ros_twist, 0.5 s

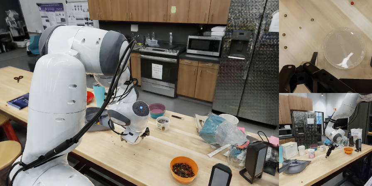R 523 87 21, 38 35 -86, 67 -74 0, 89. Camera -152 -312 679, 80 42 -43, 45 -89 -3

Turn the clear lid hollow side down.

twist: {linear: {x: -0.010, y: -0.009, z: 0.012}, angular: {x: 0.42, y: -0.46, z: 0.00}}
gripper: {position: 0.089}
